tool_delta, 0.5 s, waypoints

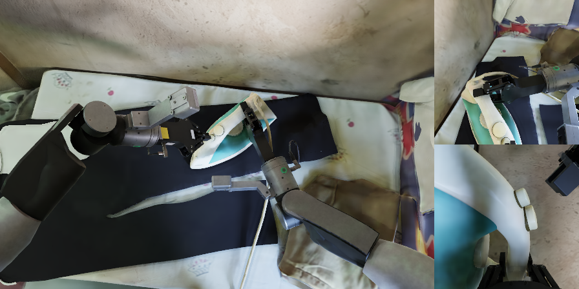R 65 838 352, -38 3 92, -2 -100 2, 28. L -26 808 277, 73 66 16, 22 0 -98, 0. Camera 948, 0 95 31, 100 0 0

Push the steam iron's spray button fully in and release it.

R498497499501499500472 L492494517500500497500
